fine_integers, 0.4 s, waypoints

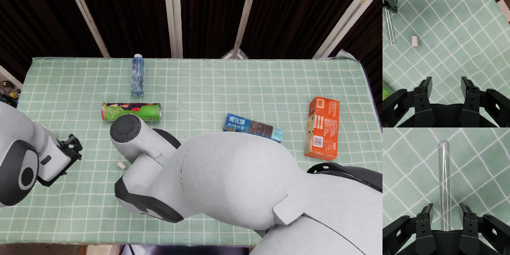R 405 133 33, -1 -1 -100, -82 57 0, 41. L 367 342 158, 0 1 -100, -80 59 1, 46. Camera 229 -13 834, 37 2 -93, 6 -100 0
40481,13345,3315,14570,-27711,53,4070,36691,34163,15796,14145,-28048,-100,4647

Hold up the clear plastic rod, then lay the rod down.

40138,12471,2384,14742,-27637,64,4057,36691,34163,15796,14145,-28048,-101,4700
